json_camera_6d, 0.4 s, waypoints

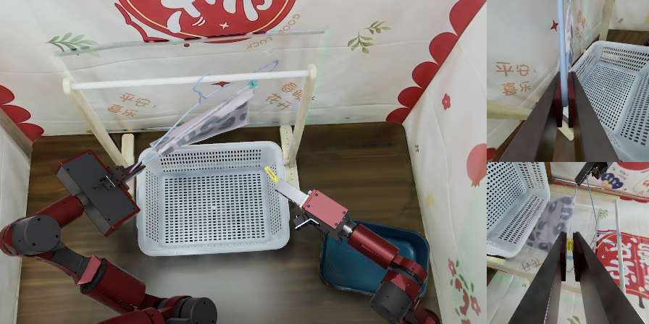R 79 51 1015, -78 -51 36, -23 -30 -92, 7. L -224 14 1062, 55 -41 73, 64 77 -6, 4. Camera 1251, 0 -36 -93
{"right": {"position": [0.079, 0.051, 1.015], "rotation": [-0.581, 0.806, -0.113, -0.235, -0.299, -0.925], "gripper": 0.007}, "left": {"position": [-0.224, 0.014, 1.062], "rotation": [0.537, -0.500, -0.679, 0.641, 0.765, -0.057], "gripper": 0.004}}

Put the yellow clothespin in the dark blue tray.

{"right": {"position": [0.170, 0.102, 1.063], "rotation": [-0.624, 0.781, 0.043, -0.323, -0.207, -0.923], "gripper": 0.000}, "left": {"position": [-0.224, 0.015, 1.062], "rotation": [0.533, -0.504, -0.680, 0.643, 0.763, -0.062], "gripper": 0.000}}
